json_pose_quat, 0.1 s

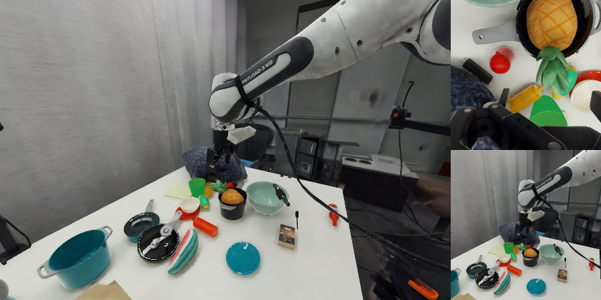R 754 -118 180, 9 -2 -100, 7 100 -2, 88. Camera 428 357 457, 51 -80 -33, -84 -53 -1
{"arm": {"position": [0.754, -0.118, 0.180], "rotation": [0.046, 0.033, 0.998, -0.011], "gripper": 0.088}}

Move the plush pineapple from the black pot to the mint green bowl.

{"arm": {"position": [0.765, -0.123, 0.179], "rotation": [0.050, 0.028, 0.998, -0.003]}}
